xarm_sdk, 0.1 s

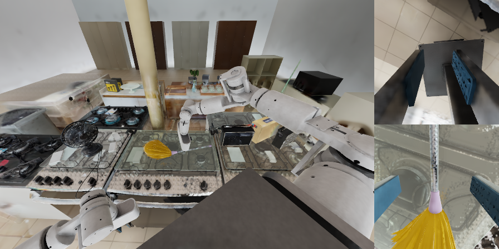R 579 -327 132, 26 -7 -96, -92 30 -27, 80. L 343 106 88, 8 1 -100, -9 -100 -2, 30. Base. Head -33 37. Camera 45 -31 771, 68 -43 -59, -54 -84 0
right.set_servo_cartesian([578.8, -326.9, 132.3, -164.6, 0.7, -107.6])
right.set_gripper_position(723)
left.set_servo_cartesian([342.9, 105.8, 88.1, -179.1, -4.6, -5.2])
left.set_gripper_position(273)
base.move(0.0, 0.0, 0.0)
head.move(-33.0, 37.0)

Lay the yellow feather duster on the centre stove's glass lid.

right.set_servo_cartesian([577.1, -326.4, 141.8, -164.6, 0.7, -107.7])
right.set_gripper_position(721)
left.set_servo_cartesian([343.2, 105.9, 88.0, -179.1, -4.6, -5.2])
left.set_gripper_position(270)
head.move(-33.0, 37.1)
